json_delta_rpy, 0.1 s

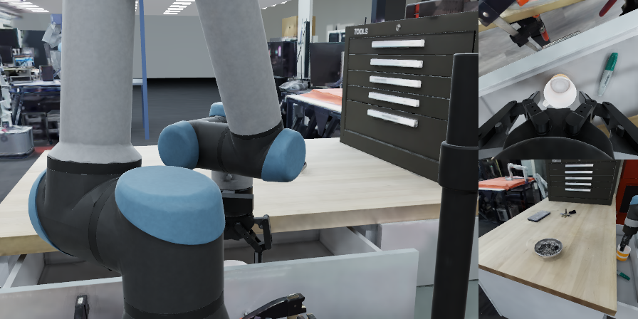R 314 -93 -67, 0 0 -100, 23 97 0, 85. Camera -511 -26 321, 97 -10 -22, -10 -100 0

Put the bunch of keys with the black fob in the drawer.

{"arm": {"position": {"x": 10.0, "y": -4.4, "z": 25.7}, "rotation": {"roll": -0.2, "pitch": 0.1, "yaw": 1.8}, "grip": 0.68}}
